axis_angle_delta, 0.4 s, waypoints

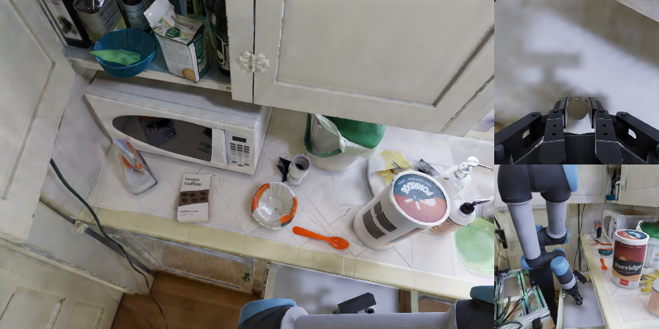R 134 -293 -154, 34 3 -94, 7 -100 0, 25. Camera 145 3 883, 46 -13 -88, -26 -97 0

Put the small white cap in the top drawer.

position: 0.2 -0.1 -1.2; rotation: -0.87 -0.46 -0.19 0.1; gripper: 4.2
